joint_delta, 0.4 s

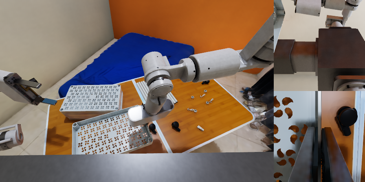R joints 7 105 -6 -84 88 82 81, 297 -42 141, 16 5 -99, 30 -95 0, 2. L joints -118 -66 75 -86 -122 118 -34, 334 338 320, -24 -97 0, 0 0 100, 93. Torso joints 97. Base. Camera 61 0 668, 63 -1 -77, -1 -100 0

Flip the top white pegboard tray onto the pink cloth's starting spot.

R478505479504478483505498 L500500500500500500500501
